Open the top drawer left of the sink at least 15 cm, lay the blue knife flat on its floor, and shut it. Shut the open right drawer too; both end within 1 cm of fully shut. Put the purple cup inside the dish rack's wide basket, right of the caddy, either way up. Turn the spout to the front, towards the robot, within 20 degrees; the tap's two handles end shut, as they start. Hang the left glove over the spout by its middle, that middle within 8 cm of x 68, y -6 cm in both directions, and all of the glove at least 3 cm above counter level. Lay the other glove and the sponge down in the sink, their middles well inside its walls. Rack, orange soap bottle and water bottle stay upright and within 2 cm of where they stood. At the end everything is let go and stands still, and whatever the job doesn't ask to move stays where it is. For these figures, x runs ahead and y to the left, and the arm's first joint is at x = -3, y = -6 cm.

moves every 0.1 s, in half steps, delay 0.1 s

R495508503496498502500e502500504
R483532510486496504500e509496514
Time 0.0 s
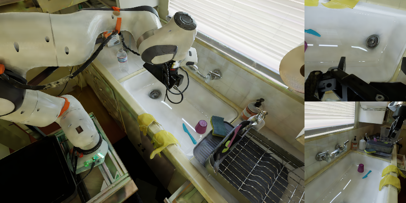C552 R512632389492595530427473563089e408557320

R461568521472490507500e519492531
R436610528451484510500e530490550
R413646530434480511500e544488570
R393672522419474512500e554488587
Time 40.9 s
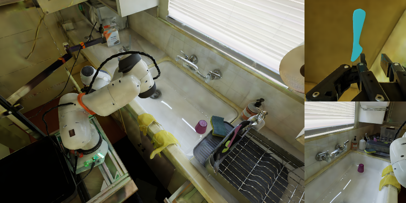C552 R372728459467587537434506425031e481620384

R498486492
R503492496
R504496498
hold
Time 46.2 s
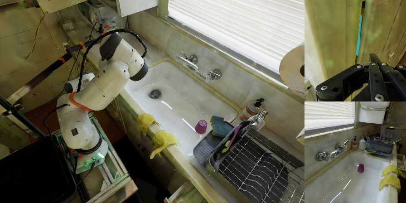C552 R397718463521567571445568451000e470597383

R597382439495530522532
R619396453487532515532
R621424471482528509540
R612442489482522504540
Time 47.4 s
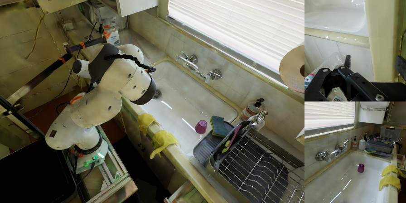C552 R428692454528578557423553464078e476580340

R529480510e491490485
R527480511496502500505e491490486
R527480511496502500505
R526482512
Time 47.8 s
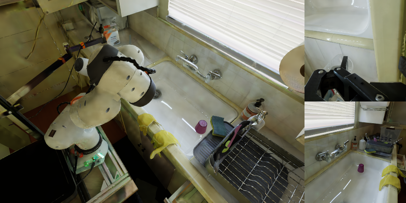C552 R431691454528579555422552465084e476580338

R526482512
R526482512495500498500
R522484509
R519484511
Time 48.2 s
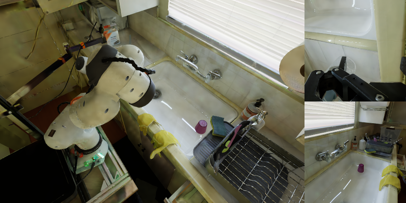C552 R433690454528579554422552465086e476580338

R516486510
R514488511
R513488509
R513488509
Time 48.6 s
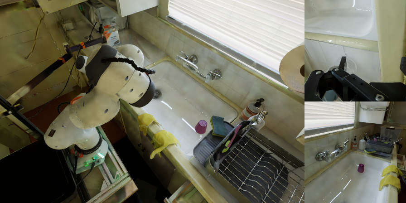C552 R433690454529579554422552465086e475579337

R513488509
R510492506
R505496502
hold
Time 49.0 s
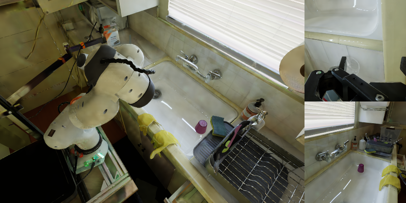C552 R435689456529580553423552464086e475579337

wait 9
R512500503502508504500e504504498
R552496515505526511500e508510494
R617492531508554521500e519520489
R692492542513586532500e529532482
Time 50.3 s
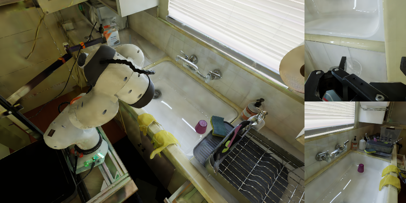C552 R438688456530580552420550468086e475579336

R764500539517616541500e542548476
R707504526515592533500e539544484
R740518502518608538500e548558480
R778540466521630543500e553568473
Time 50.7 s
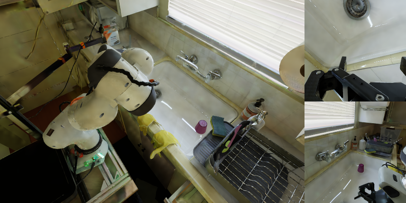C552 R471686461540582541408538513086e477582332

R723540466514604535500e546560480
R760556428517620536500e552572473
R782580380521640539500e553582466
R715574398515612531500e544568477
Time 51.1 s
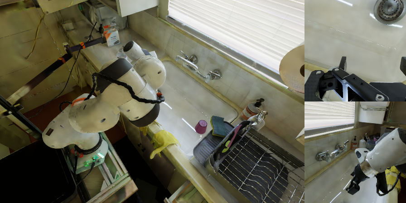C552 R510689453545586524427519566086e481587328

R731592358515622533500e545578470
R724610319515634533500e545584468
R665596353509606524500e537570480
R663604326508610523500e535574477
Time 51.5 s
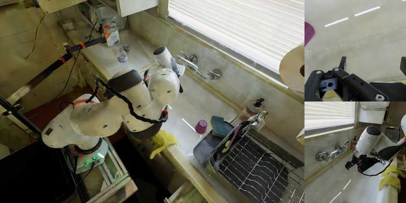C552 R548697430542591505479504598086e485594322

R641612312508612521500e534576477
R632616296505616520500e532574478
R604610314503600516500e528570480
R561594367501572515500e525560488
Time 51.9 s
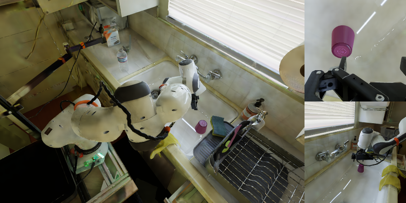C552 R573706401535593490533498594086e487600317

R519576429500544513500e522546499
R493560475496524511500
R478552495494512510500
R474548497491508509500
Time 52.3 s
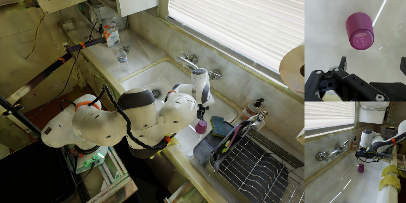C552 R581711389530595487553495585086e489604314

R475548494491506509500
R476548491491506509500
R481542493493504508500
R489532496496502506500
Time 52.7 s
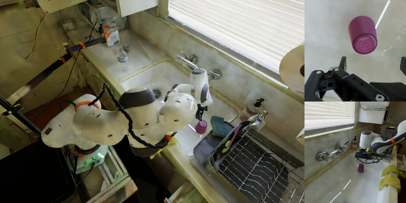C552 R579714389528595484555498583086e489605315

R497516499
R502504499
R502496499
R502494499
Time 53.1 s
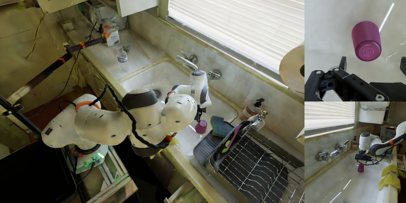C552 R578718389525595482556500583086e491607316

R500496500
R498496501
R498496501
R498496501
R498496501
R498496501
R497496499
R497496499
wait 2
R498498496
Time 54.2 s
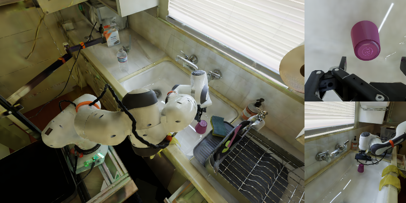C552 R578717389525595483556500583086e491607316

R498498496
R498498496
R498498496
R498500496
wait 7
R507528497
R515556491
R521576488
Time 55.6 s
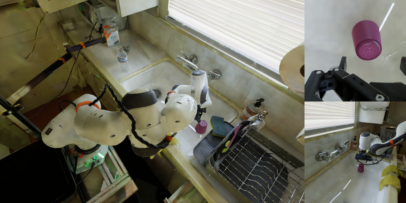C552 R578718388525595482556501583086e491607316

R527592492
R536596501
R539588508505498496500
R538578511505498496500
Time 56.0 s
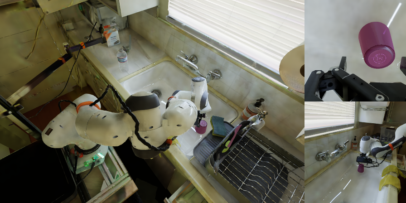C552 R579727384524595481556503583086e492611316

R535562514505498496500
R533552513505498496500
R529544515505498496500
R528538513503498496500
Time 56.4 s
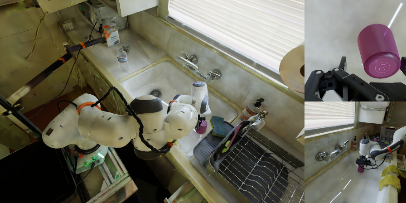C552 R580734383523595481556503583086e494616317

R524534513502498495460
R522528514502498495460
R520526515502498495460
R520524515502498495460
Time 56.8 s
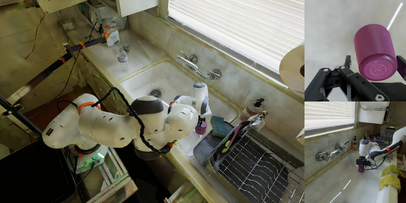C552 R581735383523595481556503583069e494618317

R519524513502498495460
R517524512503498496460
R509524509504500498460
R505524506504500498460
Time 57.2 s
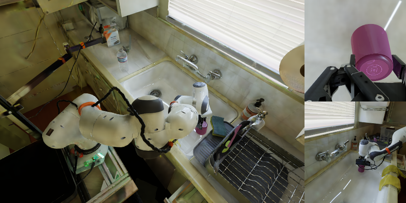C552 R583735384525595481556502583061e494618318

R503524507
R503524505
R503524505
R503524505
R492478506
R481432507
R468388502
R452352492
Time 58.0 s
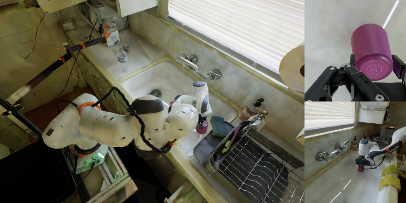C552 R584732386526595483555500583061e494617317

R435334475
R438376467493500503490
R431380462491500504490
R426380460491500504490
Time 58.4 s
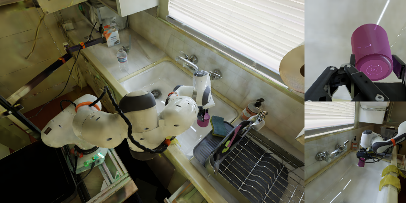C552 R580712386527595486556496583061e488605312

R421364460493500503490
R420356458493500503490
R421356454490500502490
R429380456490500502490
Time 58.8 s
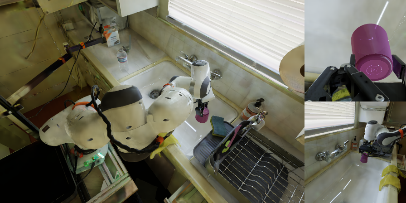C552 R574693384527596487556496583061e480593308

R435402460490500502490
R444430467490500502490
R453446471491500504490
R461460474491500504490
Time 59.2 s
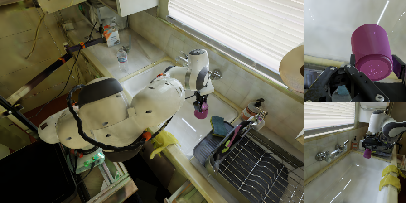C552 R568678381527595486556496583061e471584305

R467468476491500504490
R470474479493500503490
R471476481493500503490
R474482482493502503490
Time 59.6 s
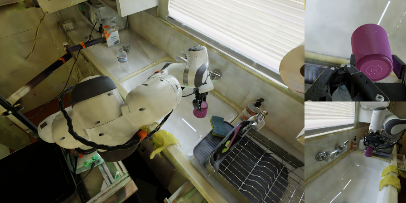C552 R566674380527595486556497583061e469582304

R476486482493502503490
R479490483493502503490
R481490483493500503490
R482490484493500503490
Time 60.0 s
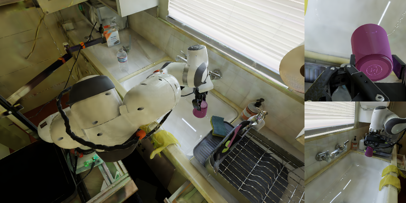C552 R565673380527595486556497583061e468581304

R484492485494500501490
R489494490
R495496494
hold
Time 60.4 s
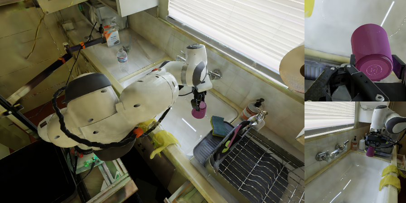C552 R563672378526595483556500583061e466580304

hold
hold
hold
hold
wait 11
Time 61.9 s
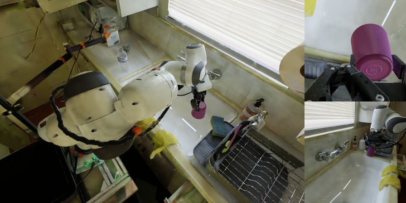C552 R562672377526595482556501583061e466579304

hold
hold
hold
hold
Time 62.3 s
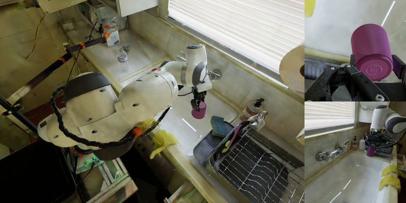C552 R563672378525595483556500583061e465579304

hold
R511468466498502501490
R520434431497504499490
R527404399496506500490
R528388381496508502490
R525388375495508503490
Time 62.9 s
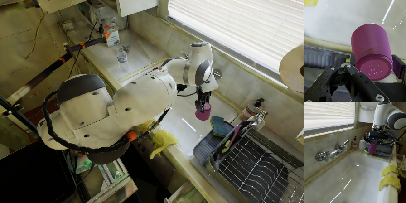C552 R567664369526595482557500582061e462578301

R524392378495508503490
R526416391495508503490
R526438401495508503490
R527454412495506504490
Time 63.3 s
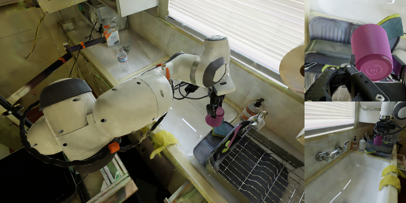C552 R572649351526594480561500579061e456577296

R518470436495504504490
R525482435497506504490
R533492429500508504490
R541498419500508504490
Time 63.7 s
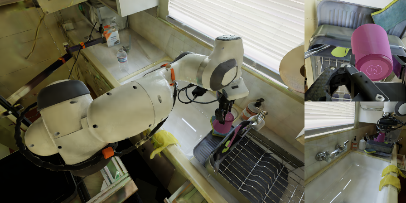C552 R577643340525594478563501578061e455577295

R536500432500506504490
R541502436502506504490
R545504437502508504490
R552504427500508504490
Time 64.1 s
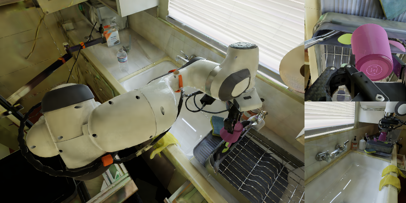C552 R582643329524595479566500575061e457579294

R543504437499506503490
R547510436499508503490
R551514434499508503490
R557518424499510503490
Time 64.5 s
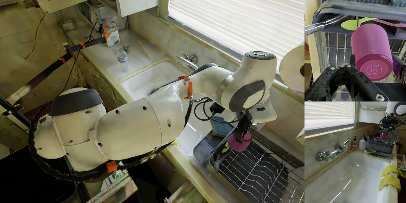C552 R589644320523595479569499573061e460582293

R549516439499508503490
R547536449498506501490
R545554459496506502490
R548572462496506502490
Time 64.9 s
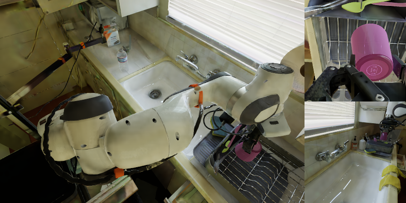C552 R595648311521596479571499570061e465587293

R542560471
R540566481497506499490
R538572487498508496490
R539580488497508495490
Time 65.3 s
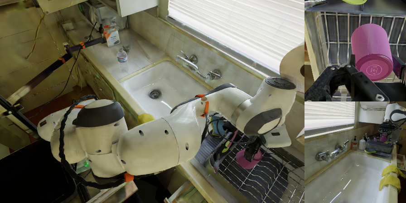C552 R599658307518596478573501568061e470592292

R536586492497508495490
R532586494497506495490
R526572494497506495490
R522558496499506494490
